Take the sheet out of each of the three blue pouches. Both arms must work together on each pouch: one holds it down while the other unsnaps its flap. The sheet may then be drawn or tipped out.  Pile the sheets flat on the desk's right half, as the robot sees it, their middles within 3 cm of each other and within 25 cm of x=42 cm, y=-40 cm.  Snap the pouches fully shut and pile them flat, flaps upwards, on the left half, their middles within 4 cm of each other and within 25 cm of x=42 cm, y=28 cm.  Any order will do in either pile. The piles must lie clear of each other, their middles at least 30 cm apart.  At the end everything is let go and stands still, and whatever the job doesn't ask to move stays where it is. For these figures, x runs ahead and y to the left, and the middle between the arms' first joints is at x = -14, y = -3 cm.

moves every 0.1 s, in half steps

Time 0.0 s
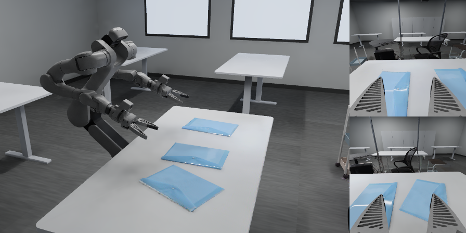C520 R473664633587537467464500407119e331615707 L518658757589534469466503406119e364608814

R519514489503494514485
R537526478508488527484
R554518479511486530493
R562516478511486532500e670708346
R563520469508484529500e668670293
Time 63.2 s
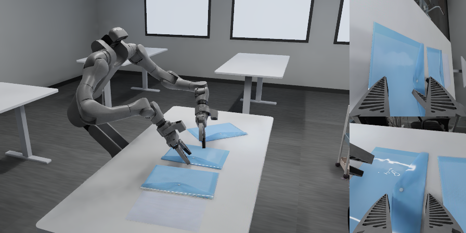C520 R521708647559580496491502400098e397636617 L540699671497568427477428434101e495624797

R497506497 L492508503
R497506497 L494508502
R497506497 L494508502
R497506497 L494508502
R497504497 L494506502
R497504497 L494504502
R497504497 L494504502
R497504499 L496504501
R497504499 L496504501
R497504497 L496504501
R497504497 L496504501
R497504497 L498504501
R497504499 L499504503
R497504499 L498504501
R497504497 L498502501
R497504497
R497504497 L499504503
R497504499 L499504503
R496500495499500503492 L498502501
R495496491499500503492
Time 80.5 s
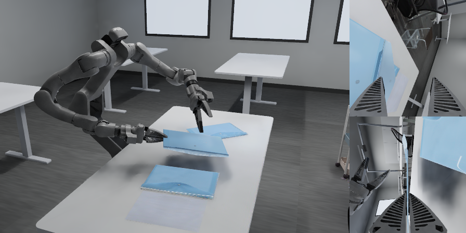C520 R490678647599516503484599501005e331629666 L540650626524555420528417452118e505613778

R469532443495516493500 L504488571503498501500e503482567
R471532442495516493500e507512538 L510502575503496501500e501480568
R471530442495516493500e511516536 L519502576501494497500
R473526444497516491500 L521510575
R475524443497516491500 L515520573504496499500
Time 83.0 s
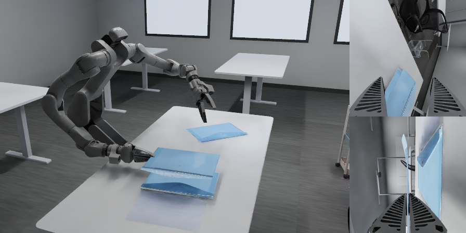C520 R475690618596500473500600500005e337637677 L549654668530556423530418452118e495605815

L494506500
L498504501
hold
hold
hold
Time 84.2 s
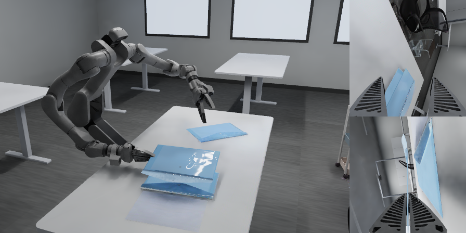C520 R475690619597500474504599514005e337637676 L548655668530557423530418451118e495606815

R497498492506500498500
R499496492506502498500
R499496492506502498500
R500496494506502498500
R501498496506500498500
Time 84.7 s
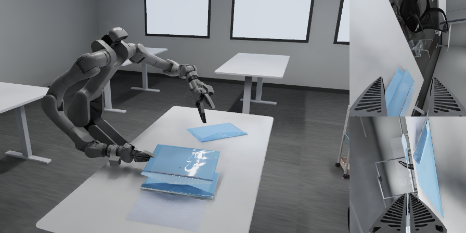C520 R475690618597500474505598517005e337637676 L548655668530557423530418451118e495606815

R499498498506500498500
hold
R499500498506500500500
R499500498516500496500
R501498502523500494500
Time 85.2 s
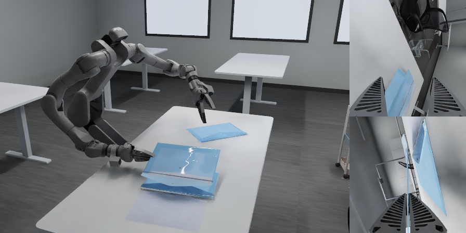C520 R475690617596500473507597525005e337637675 L548655668530557423530418451118e495606815

R499504503527500492500
R498502501527500492500
R500502500516498496500
hold
hold
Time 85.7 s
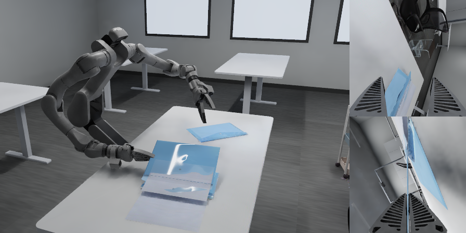C520 R475690618597500474510592538005e337637674 L548655668530557423530418451118e495606815

hold
hold
hold
hold
hold
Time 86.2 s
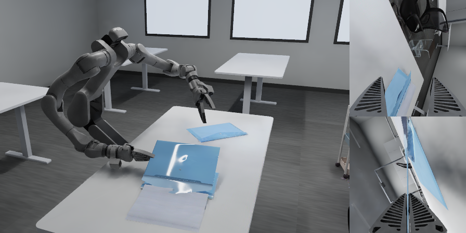C520 R475690618597500474510592538005e337637674 L548655668530557423530418451118e495606815

hold
hold
hold
hold
hold
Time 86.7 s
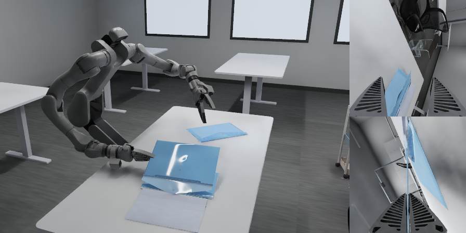C520 R475690617597500474510592538005e337637675 L548655668530557423530418451118e495606816

R505492513496500501500 L508504527502498499500
R508484527492500503500 L513510553
R513488553492498503500 L511516566502496499500
R514498569492496503500 L510520569
R515500573492496503500 L510520569502498499500e460490544
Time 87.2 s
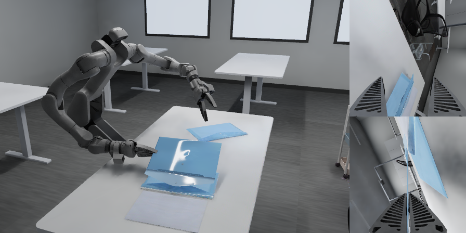C520 R479688627597500475509593535005e336636679 L553655681533556424529418451118e489601824

R517500572492494503500 L510518571502496499500e457494541
R524500572490490501500 L503534569
R529502570486486503500 L505530568503498503500
R537498568484482504500 L512524570503496501500
R541498566482480504500e513514495 L512522570e461488529
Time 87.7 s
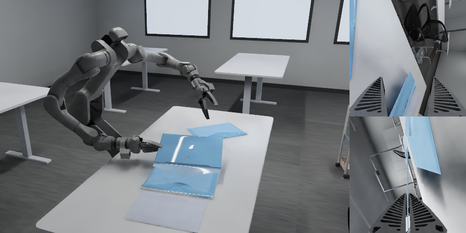C520 R485689644599501486503596527005e337637681 L557658698536556426529417452118e481595833

R543498566480478503500e516516490 L510522571503496501500e459494527
R543498567482476502500 L498546571504496505500
R544498569482476502500 L501536570503496503500
R544498569480476503500 L508526571e472466516
R544498569482478502500 L510524571503496503500e473474514
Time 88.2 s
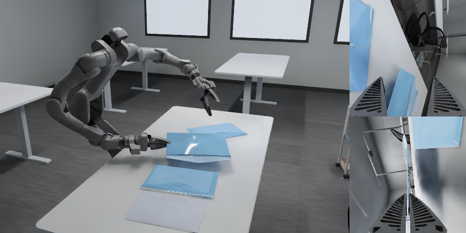C520 R496690660600504504496599512005e341641677 L561660715540556428529417452118e472588838

R541496568484480502500 L500542570504496505500
R539496569485482501500 L501538568
R539496569488482502500 L500540570504498505500e471512515
R539496569490484501500 L500540570502496506500e462544520
R538494569489486500500e526518514 L499542568502496506500
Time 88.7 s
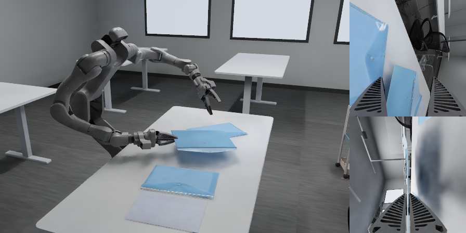C520 R505690676598507518492600502005e347645675 L564665732542558430530418451118e465588842

R537494568492488501500e526518520 L503532567501496504500
R538494569494490502500 L507524568501496502500e463558515
R538494569494492500500 L507526568e464566513
R536492566496492499500 L515510560497496499500
R535494562496494501500 L520506561499494498500
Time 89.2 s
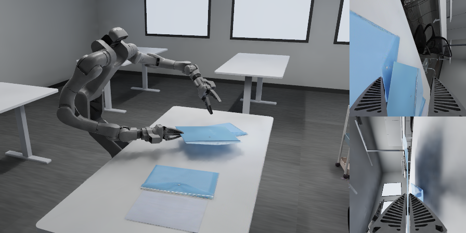C520 R514690694596510526490599499005e353649679 L568670749544559432532419451118e458599844

R536498564496494501500 L513514561e480530503
R536496564496494499500 L506510536e485534501
R535498562496494499500 L507496508
R535498562496496501500 L504492499
R537496561496496501500 L502496499
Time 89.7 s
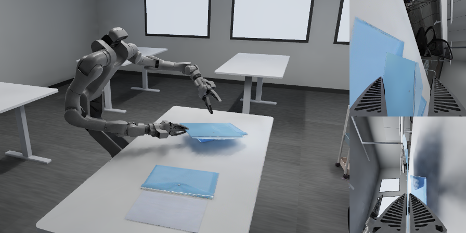C520 R522690711594512531488599498005e360652684 L569671756544559432533419451118e456603844

R537494563496494501500
R537496563496494501500 Le493516498
R535498562496496499500e537504538 Le493518498
R532498554496496499500e534502537 L502494495
R521498541
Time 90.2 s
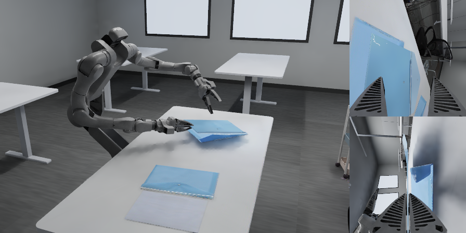C520 R529690725593514535486599496005e368653691 L569671756544559432533419451118e456605844

R517502534
R514510533
R516506526498498501500
R512502515
R507502514 Le493514498
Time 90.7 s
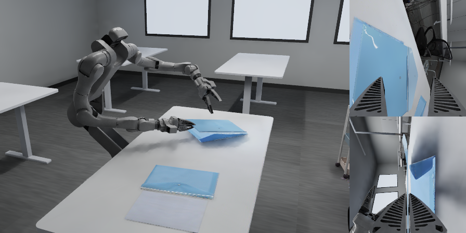C520 R532692731592515536485599496005e372654694 L569671756544559432533419451118e456605844

R504506518 Le493514498
R505506515
R507504513
R506504511
R506502511
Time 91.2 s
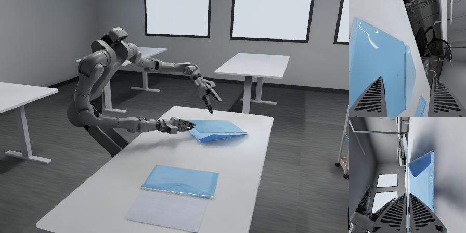C520 R533694734592515536485599497005e374654695 L569671755544559432533419451118e455607844

R506502511
R505502509
R502500506
R501498504
R501496504
R501496504
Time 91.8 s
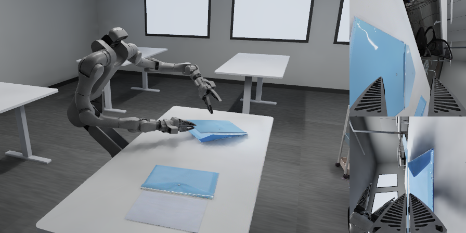C520 R534694735592515536485599496005e375654695 L569671755544559432533419451118e455607844

R501498502
hold
hold
hold
hold
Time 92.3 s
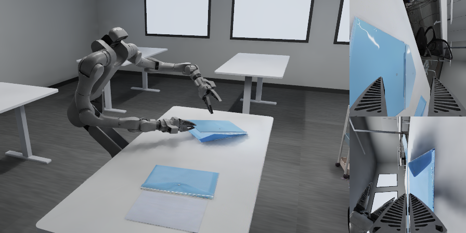C520 R534694735592515536486599495005e375653696 L569671755544559432533419451118e455607844

R501496502496500508540 L500512500
R501492502493500515540 L500524500
R499486503493500515540 L501528502
R497488503495500515540 L501526502
R497490503495500517540 L501528502
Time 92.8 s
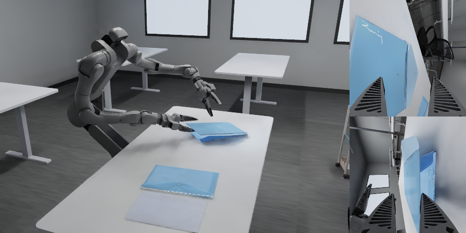C520 R534693735589529534473596490075e374653698 L569677755544559432532419451118e456609843

R497488503495500517540 L500530500
R499486504495500517538 L503528501
R499488504493498515524 L503526501
R499482475494486508509 L501526502
R501476442499476503500 L500528500
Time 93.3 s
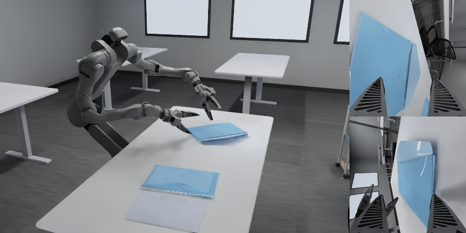C520 R534691731583542537462591483119e378653698 L569684755544559432532419451118e457611842

R500482460500482500500 L500518500
R505484466498484501500 L503518501
R508486450501482502500 L501526502
R526486436499488498500 L501530502
R534494441 L502528499
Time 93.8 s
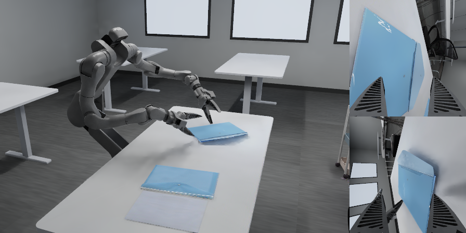C520 R537688718578542546464591478119e389659684 L569690755544559432533419451118e457614841

R537496444 L502524499
R537496442 L501520502
R539496442 L501514502
R539498442 L500510500
R524494466 L500506500
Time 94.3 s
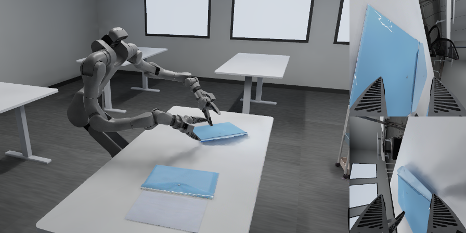C520 R547689703578543546464590477119e400659674 L569693755544559432532419451118e458615840

R531494474 L501506502
R545496467 L501508502
R564496471 L500508500
R572494487 L500508500
R573496503 L501508502
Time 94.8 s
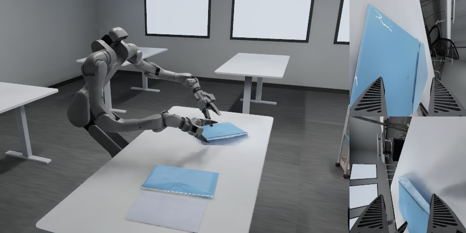C520 R560690698577542547464591478119e413657670 L569695755544559432532419451118e458616839

R575498509e574478505 L499508503
R546498505e548486508 L498506501e493510498
R543490514 L498506501
R557496518 L498506501
R560484536 L499506504
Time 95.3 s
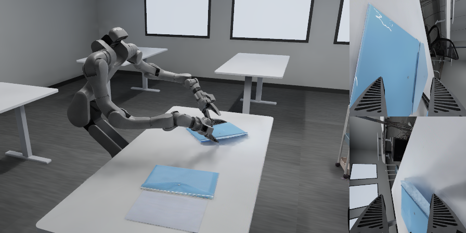C520 R574690702577542547464591478119e426653672 L569695755544558432532419451118e458617839

R552472545 L499506504
R538466554 L499506503
R529466558 L499506503
R513466561 L499504503
R503466563 L499504503
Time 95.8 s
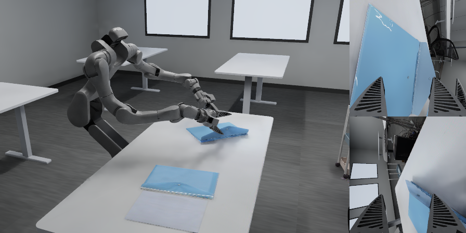C520 R581682716578542547464591478119e432649679 L569695755544558432532419451118e458617839

R496472565 L499504503
R493486568 L499504503
R491504569 L499504503
R490516567 L499504503
R491516541e491504503 L499504503
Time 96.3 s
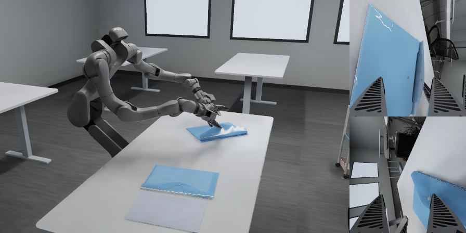C520 R580681733578542547465591477119e430649687 L569695755544558432532419451118e458617839

R496522531e495504493 L499504503
R502526525 L499504503
R502524529 L499504503
R501514521 L499504503
R502516512 L499504503
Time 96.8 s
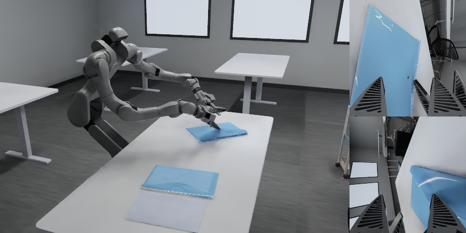C520 R580686739578542547464591478119e430649688 L569695755544558432532419451118e458617839

R505518507e505502485 L499504503
R504520505e506502481 L499504503
R505516496 L499504503
R501514497 L499504503
R499508503 L499504503
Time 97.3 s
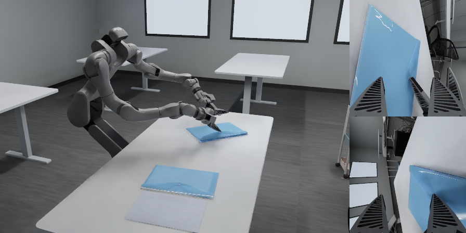C520 R581690740578542547465591477119e431649686 L569695755544558432532419451118e458617839

R499508503 L499504503
R500508500 L499504503
R498510501 L499504503
R498508501e503504484 L499504503
R498506501e503504484 L499504503
